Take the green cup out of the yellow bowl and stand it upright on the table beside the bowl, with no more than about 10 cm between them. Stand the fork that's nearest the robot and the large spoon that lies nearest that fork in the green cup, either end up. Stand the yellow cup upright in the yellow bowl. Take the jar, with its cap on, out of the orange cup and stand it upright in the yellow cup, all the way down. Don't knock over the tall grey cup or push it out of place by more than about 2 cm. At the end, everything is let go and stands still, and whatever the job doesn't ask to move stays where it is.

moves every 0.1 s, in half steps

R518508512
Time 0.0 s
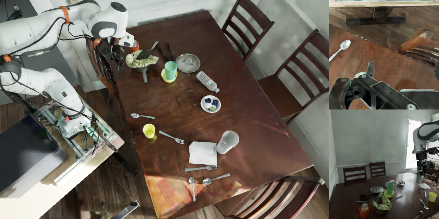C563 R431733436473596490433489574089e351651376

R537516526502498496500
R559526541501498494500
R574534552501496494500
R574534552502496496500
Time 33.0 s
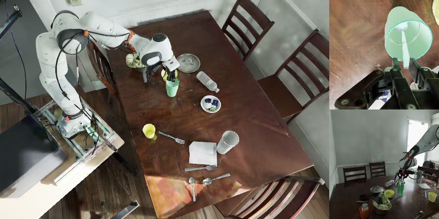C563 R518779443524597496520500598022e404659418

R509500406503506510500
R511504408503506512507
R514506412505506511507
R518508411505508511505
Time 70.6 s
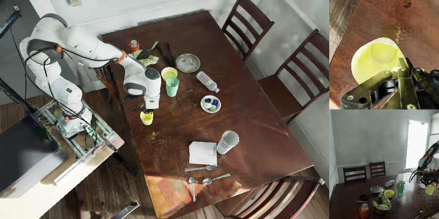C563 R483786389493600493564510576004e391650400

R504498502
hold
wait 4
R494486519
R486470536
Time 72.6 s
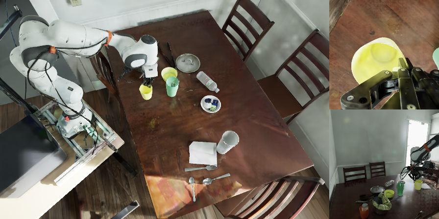C563 R480769426496600492552509585004e383648392

R500482583500470502496
R500488568498476502496
R504496572498476504496
R511500575498474504496
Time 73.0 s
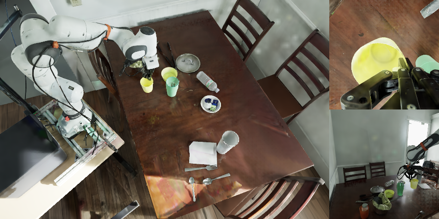C563 R480766438498600492541508591004e384648396

R516502585498470504496
R514504569496476502496
R520508570496474502496
R525512574496474502496
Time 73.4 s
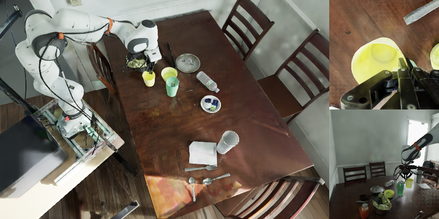C563 R482766449498600492530508595004e386649405

R532512581496470502496
R528512567496476502496
R532516569494474503496
R538520570496472502496
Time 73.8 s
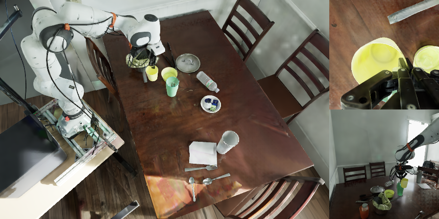C563 R486768461499600492518508598004e389652415

R543522578496470502496
R539520562496476502496
R545526559496476502496
R551532558496474502496
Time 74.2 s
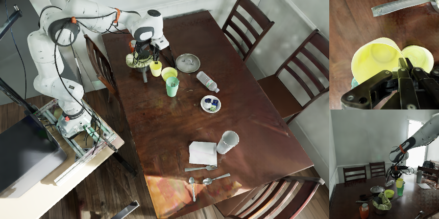C563 R491770472501600492505508600004e392657426

R560534564496472502496
R552532552496476502496
R554538552496476502496
R559544554498474502496
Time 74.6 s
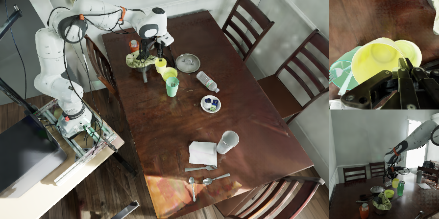C563 R497774481502600491493509599004e397663435

R565550557498470504496
R553542544498476504496
R555552540498476502496
R555562538498474502496
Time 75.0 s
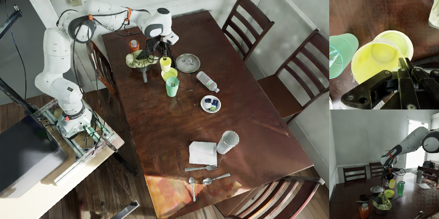C563 R504780488503600491481510598004e403671441

R551564536498474502496
R543578527500474502496
R537590520500476502496
R530576513500480500496
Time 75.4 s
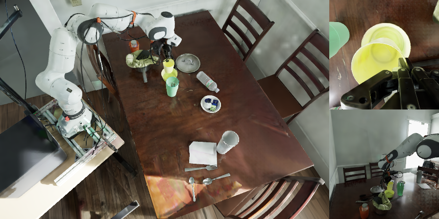C563 R508790491502599490470510595004e408679446

R525576509502488498496
R521572508504492498496
R517568506504496498496
R514556502
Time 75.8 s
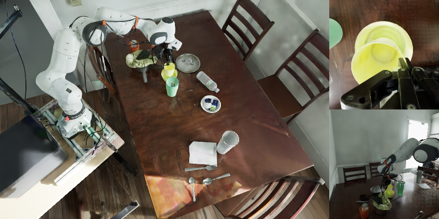C563 R509800492502599489467511594004e411684448

R512548501
R510540501
R510534499504496498496
R508530499504496498496
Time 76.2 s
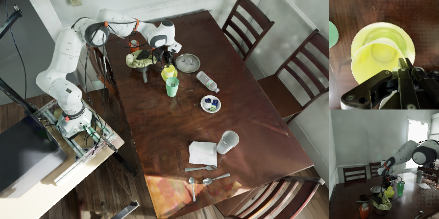C563 R509805492502599489467511594004e412686449

R508528497
R506528497
R505528495
R505528495
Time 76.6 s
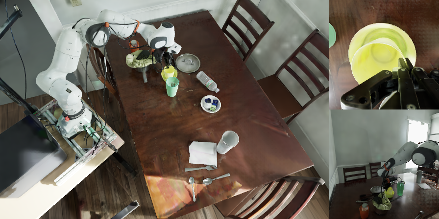C563 R509808492502599489467511594004e413688450

R505522495
R505518495
R505512495
R506510497
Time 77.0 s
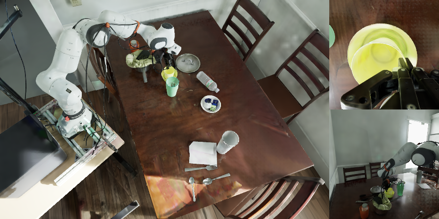C563 R509809492502599489467511594004e413688450

R506510497
R506510497
R505510495
R504510496
